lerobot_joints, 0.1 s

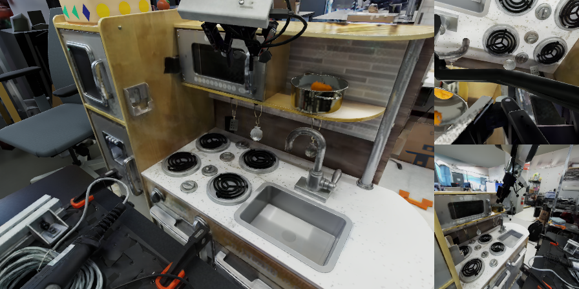R joints 68 38 -75 -123 75 132 -70, 628 7 370, 35 20 -91, -33 94 8, 41. Camera 197 -310 509, 62 57 -54, 66 -75 -5
{"j1.pos": 68.0, "j2.pos": 37.6, "j3.pos": -75.4, "j4.pos": -122.6, "j5.pos": 75.0, "j6.pos": 132.0, "j7.pos": -70.1, "grip.pos": 49}

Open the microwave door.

{"j1.pos": 70.0, "j2.pos": 47.1, "j3.pos": -76.7, "j4.pos": -114.5, "j5.pos": 64.7, "j6.pos": 128.7, "j7.pos": -42.8, "grip.pos": 53}
